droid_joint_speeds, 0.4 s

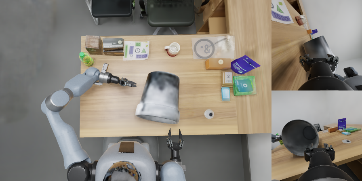R joints 25 -79 -138 133 33 36 -7, 162 -300 892, 96 -6 -26, -11 -97 -21, 64. L joints 152 64 -70 -67 -132 25 74, 453 -50 908, -23 -97 -6, -29 1 96, 103. Camera 284 -42 2089, 11 0 -99, 0 -100 0

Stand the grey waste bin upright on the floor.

[0.34, 0.24, 0.05, 0.06, 0.03, -0.35, 0.29, 0.38, 0.00, 0.00, 0.00, 0.00, 0.00, 0.00, 0.00, 0.00]
